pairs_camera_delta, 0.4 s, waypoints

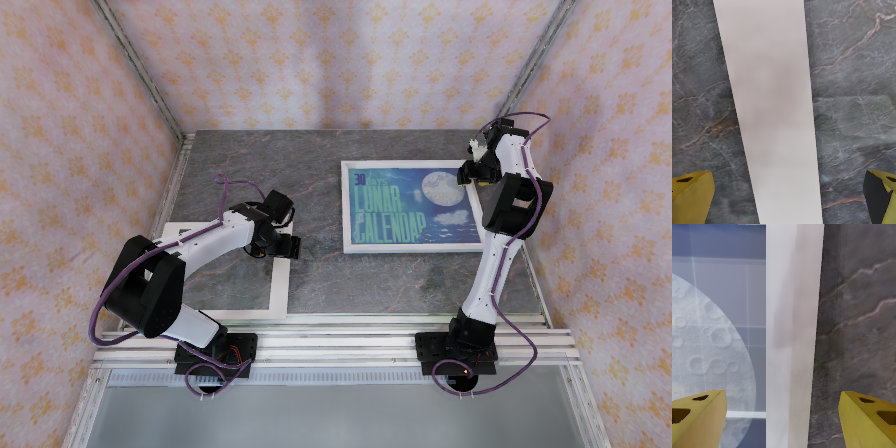R 448 -137 1014, -1 33 94, 100 -2 2, 55. L -160 78 877, 8 35 93, 99 7 -11, 77. Camera 852, 0 -49 -87

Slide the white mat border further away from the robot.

R: position x=-2 y=-3 z=-92 rotation rx=-0.3 ry=-0.8 rz=-0.5 grip=+1 | L: position x=-16 y=+32 z=+2 rotation rx=-8.0 ry=-6.9 rz=-3.7 grip=+1
